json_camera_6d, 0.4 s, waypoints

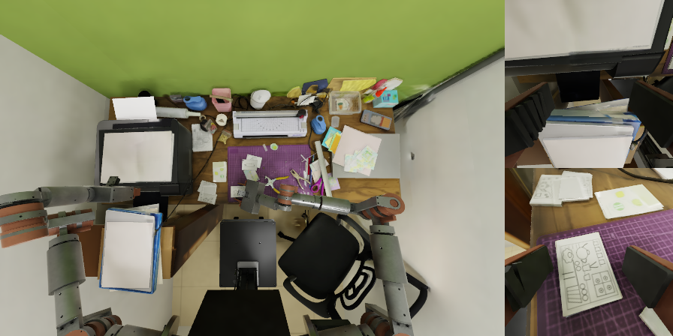R -68 122 857, -68 -11 72, 25 -97 8, 69. L -468 88 619, 1 9 100, 100 3 -1, 72. Camera 897, 0 -9 -100
{"right": {"position": [-0.068, 0.122, 0.857], "rotation": [-0.689, -0.235, -0.685, 0.246, -0.966, 0.083], "gripper": 0.069}, "left": {"position": [-0.468, 0.088, 0.619], "rotation": [0.028, -0.995, 0.091, 1.000, 0.027, -0.015], "gripper": 0.072}}

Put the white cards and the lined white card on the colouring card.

{"right": {"position": [-0.068, 0.121, 0.852], "rotation": [-0.697, -0.239, -0.676, 0.253, -0.964, 0.080], "gripper": 0.072}, "left": {"position": [-0.468, 0.088, 0.619], "rotation": [0.026, -0.996, 0.091, 1.000, 0.025, -0.015], "gripper": 0.072}}
